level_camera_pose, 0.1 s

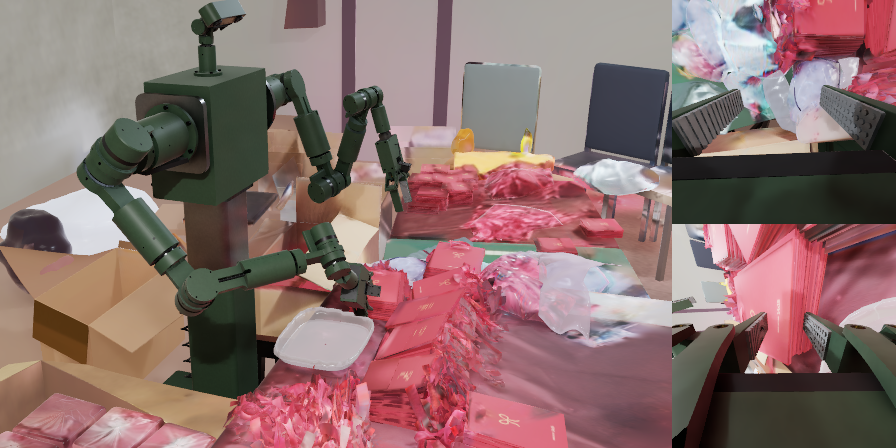R 86 858 1793, 24 57 79, -14 82 -55, 45. L 204 738 2167, 27 96 -11, -35 -1 -94, 85. Camera 918, 0 34 94, 100 0 0
R522715698524557579486582445045 L551684792527596489465499406085

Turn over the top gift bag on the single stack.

R521712698525552581487585449047
